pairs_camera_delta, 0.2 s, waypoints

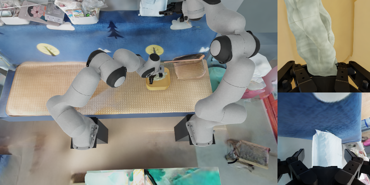R 166 -581 1210, -84 -15 52, -44 73 -52, 85. L 101 -108 1447, -2 39 92, -4 92 -39, 0. Camera 1360, 0 -36 -93

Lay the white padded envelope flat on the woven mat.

R: position x=-4 y=-4 z=+0 rotation rx=+0.0 ry=-0.6 rz=+0.5 grip=-4 | L: position x=+5 y=+3 z=+21 rotation rx=+0.9 ry=+0.8 rz=-0.8 grip=+40
